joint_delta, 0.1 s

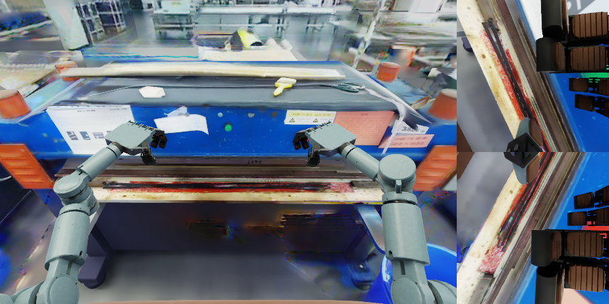R joints 141 -91 -74 -63 -130 -44 113, 636 -281 185, 9 0 -100, -100 0 -9, 65, tips -75 -65 114, -91 -147 119, -62 -146 116, -14 -81 61, 6 -92 53. L joints -115 -98 -115 71 -73 -43 -82, 643 260 187, 9 -1 -100, 100 -2 9, 64, tips -76 69 112, -87 149 115, -58 147 113, -12 83 62, 8 92 53. Torso joints 187. Base. Camera 53 0 678, 78 -1 -63, 0 -100 0

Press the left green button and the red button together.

R501501500501502499500509t500500500i500501500r500500500l500500500 L499501500499499499500510t500501500i500499500m500500500l500500500 B500500500
